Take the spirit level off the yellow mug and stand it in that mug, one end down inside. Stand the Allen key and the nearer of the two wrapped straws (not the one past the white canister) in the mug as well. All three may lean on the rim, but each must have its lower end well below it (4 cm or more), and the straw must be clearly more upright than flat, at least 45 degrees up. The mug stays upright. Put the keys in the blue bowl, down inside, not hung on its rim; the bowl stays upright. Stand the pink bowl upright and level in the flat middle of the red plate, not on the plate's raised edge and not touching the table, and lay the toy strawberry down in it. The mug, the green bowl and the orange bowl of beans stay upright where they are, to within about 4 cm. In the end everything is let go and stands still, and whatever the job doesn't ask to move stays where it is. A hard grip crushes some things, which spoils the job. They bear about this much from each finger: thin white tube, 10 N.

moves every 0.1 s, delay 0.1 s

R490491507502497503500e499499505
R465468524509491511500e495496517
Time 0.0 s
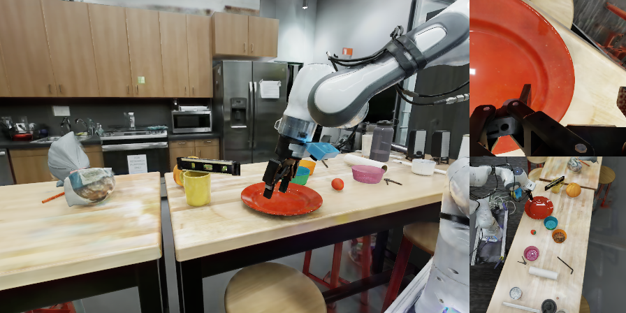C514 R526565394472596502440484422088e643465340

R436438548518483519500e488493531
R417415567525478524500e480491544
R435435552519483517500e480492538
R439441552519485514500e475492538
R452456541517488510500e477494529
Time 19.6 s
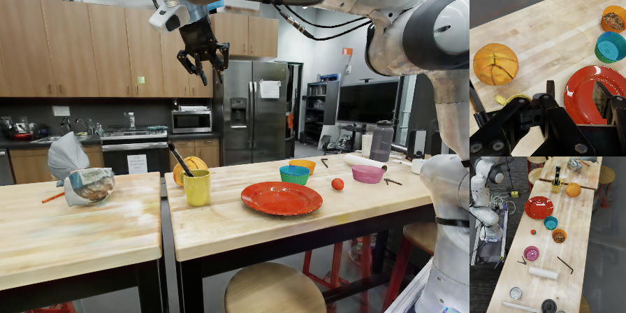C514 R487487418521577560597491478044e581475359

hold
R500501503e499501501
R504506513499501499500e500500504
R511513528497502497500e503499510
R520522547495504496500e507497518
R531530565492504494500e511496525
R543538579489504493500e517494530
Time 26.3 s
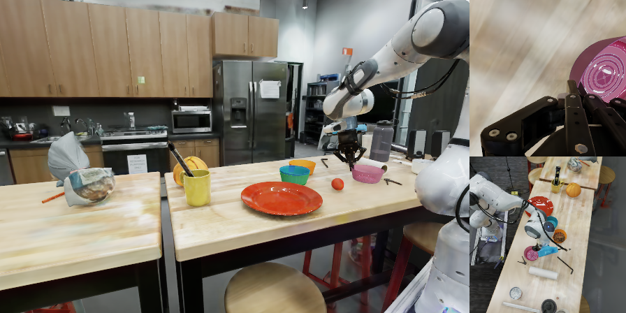C514 R625573480516597485577478440002e624465378

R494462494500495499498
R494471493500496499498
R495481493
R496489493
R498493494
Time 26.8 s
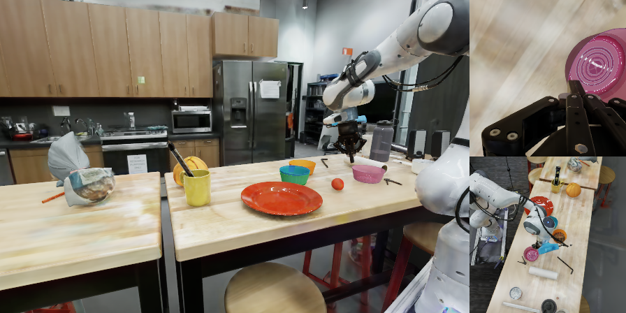C514 R625565480517598487579479442000e624464375

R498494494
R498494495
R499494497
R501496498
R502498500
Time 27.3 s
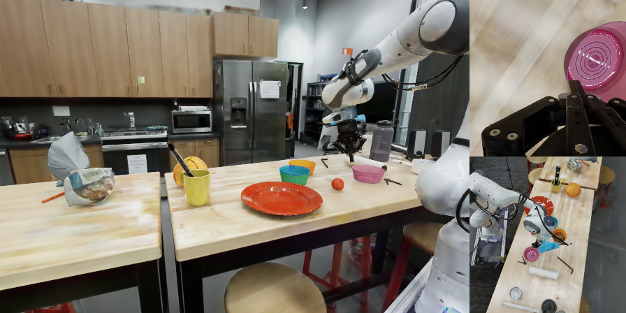C514 R623564479517597486579478443000e624464374

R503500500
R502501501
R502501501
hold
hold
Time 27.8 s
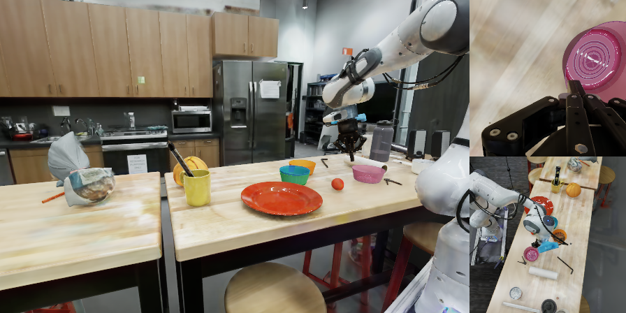C514 R624563479517597486579478443000e624464374

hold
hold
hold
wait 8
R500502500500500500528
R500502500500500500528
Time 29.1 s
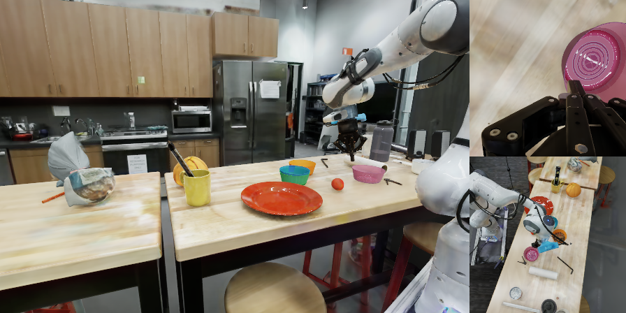C514 R624563479518597486579477443001e624464374

R500501500500500500528
R500501500500500500515
hold
hold
hold
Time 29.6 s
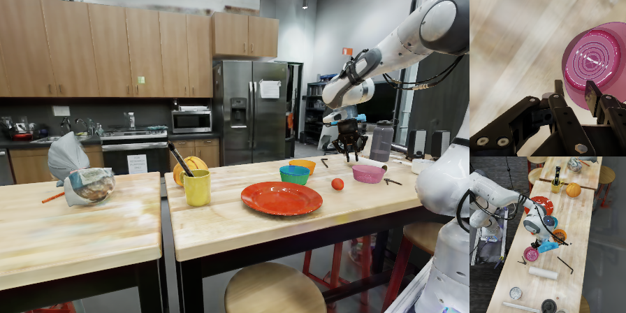C514 R624563479518597486579477444029e624464374

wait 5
R501506503500502500500
R503512505
R505519506500504500500
R505523507500504499500
R505523506500505499500
R503518504501504499500
R503514502501504500500
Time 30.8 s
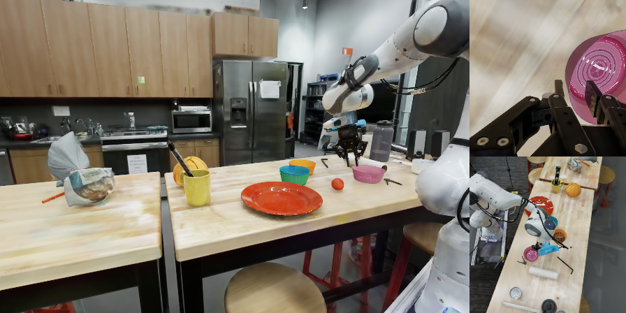C514 R626570480518597484578476442029e624465378

R503510501501503500500
R503509500501503500500
R502509499502503500500
R502508500
R502508499
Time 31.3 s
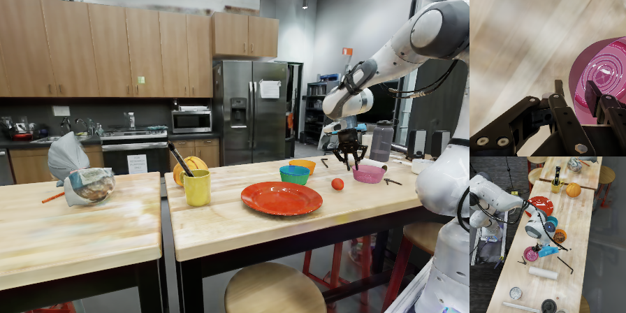C514 R626574480518597484578476442029e624466380

R503508499
R502506500
R502504500
R502502501501502499472
R502501501501502499472
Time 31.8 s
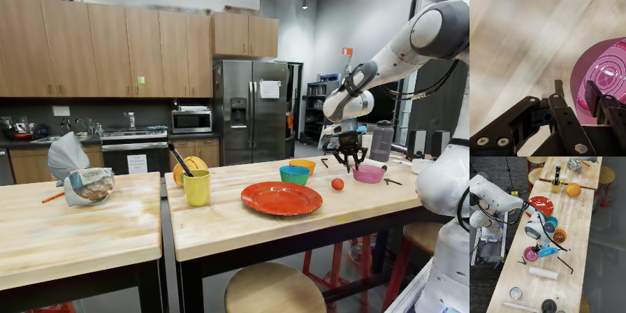C514 R626576480518597484578476442028e624466380

R501501501501502500472
R501501501501503500488
hold
hold
hold
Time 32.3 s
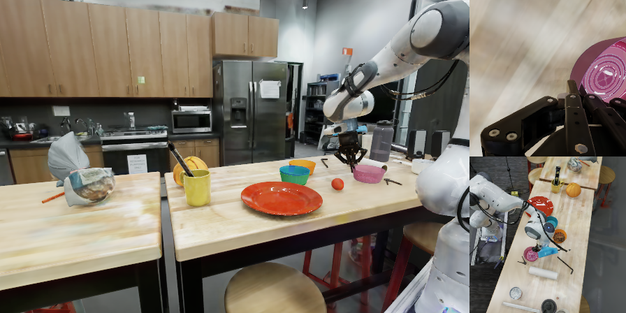C514 R627576480518597484577476440002e624466380

hold
hold
hold
hold
hold
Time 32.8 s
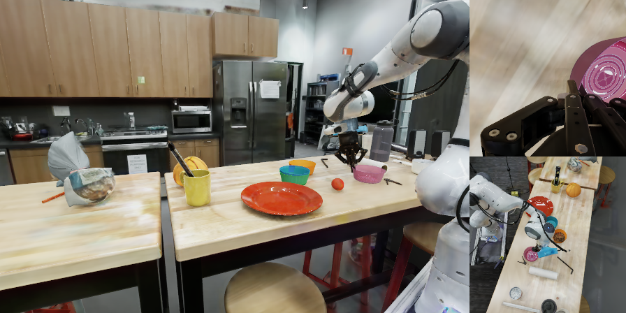C514 R627576480518597485576476439002e625466379

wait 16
R499497500
R499492500
R497478499500498500498
R495465498500497500498
R493459497500495500498
R493456493499494500498
R495464492498495500498
R497473492498497500498
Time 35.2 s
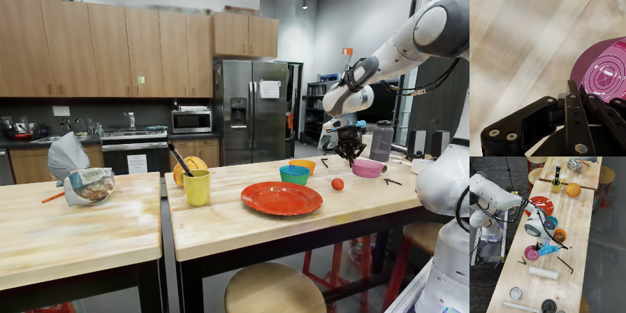C514 R625569481518597487578478441002e624465377

R498481493498498500498
R499485494498498500498
R499486494498498500498
R499486494498498500498
R499486494
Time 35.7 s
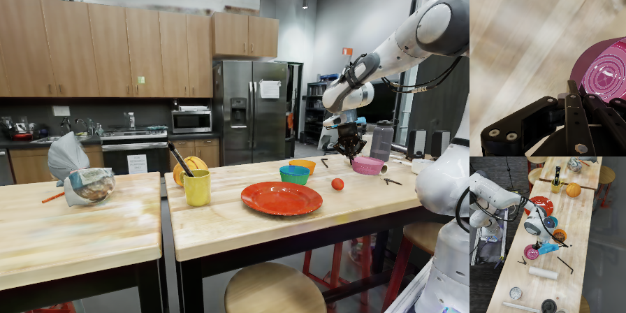C514 R625566480519597487578477442002e624465376

R498489496
R498494497
R498499499
R499502500
R500503500
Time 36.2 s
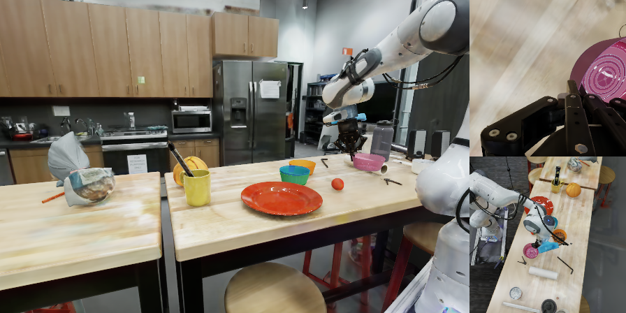C514 R625563479519597486579476444002e624464374

R501503500
R501503500
R500503500
R499503500
R499503500
R499502501
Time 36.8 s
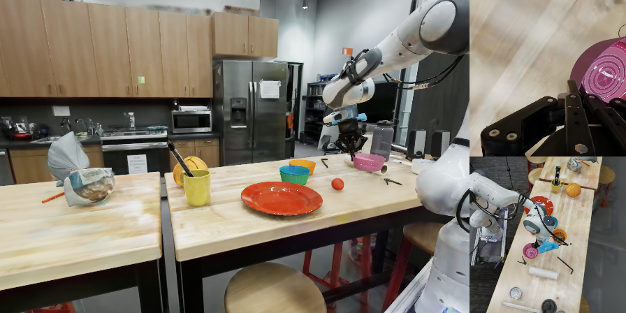C514 R625563479519597486579476443002e624464374

R499502501
R499501501
R499501502
R500501502
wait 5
R493499498
R486498494
R474496487499499500498
R464493480
R461492475
R460490470499501498498
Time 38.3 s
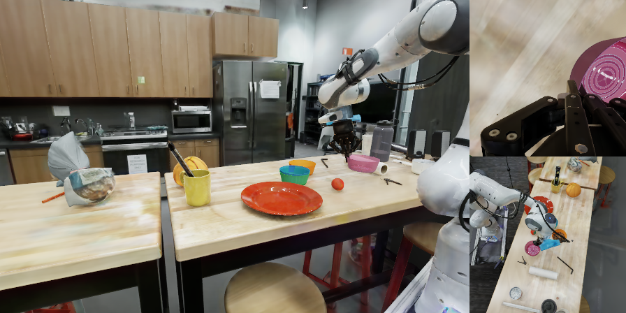C514 R617564478518597485581477446002e624464374

R461488467
R462488465499501498498
R474489470
R474490470
R472491470500501498498
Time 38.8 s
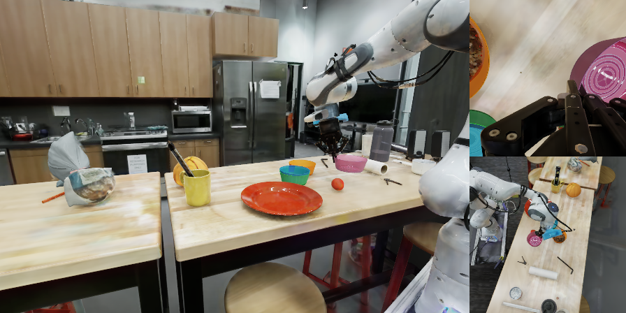C514 R601561470518597484582476447002e622463370

R467492467
R475493472500501497498
R474493471501502497498
R472493470501502497498
R467493468
